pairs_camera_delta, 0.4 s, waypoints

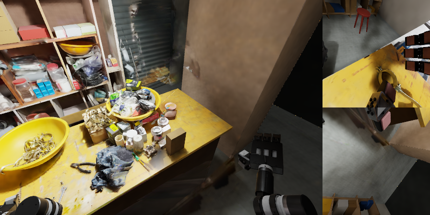R 460 262 744, -20 1 98, 97 -9 21, 117, tips -37 85 167, 68 210 227, 66 238 202, 64 257 170. L -656 502 585, -52 30 80, 64 -48 60, 78, tips -25 -97 158, -8 -177 185, -15 -200 160, -15 -219 131. Base. Camera 816, 0 -78 -62

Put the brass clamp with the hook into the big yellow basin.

R: position x=+0 y=+0 z=+0 thumb thumb_x=+0 thumb_y=+0 thumb_z=-1 index index_x=+0 index_y=+0 index_z=+0 middle middle_x=+0 middle_y=+0 middle_z=+0 ring ring_x=-1 ring_y=+0 ring_z=+0 | L: position x=+0 y=+3 z=+3 grip=-1 thumb thumb_x=+1 thumb_y=+0 thumb_z=-1 index index_x=+0 index_y=+0 index_z=+0 middle middle_x=+0 middle_y=+0 middle_z=+0 ring ring_x=+0 ring_y=+0 ring_z=+0 | base forward=+0 left=+0 turn_left=+0.0
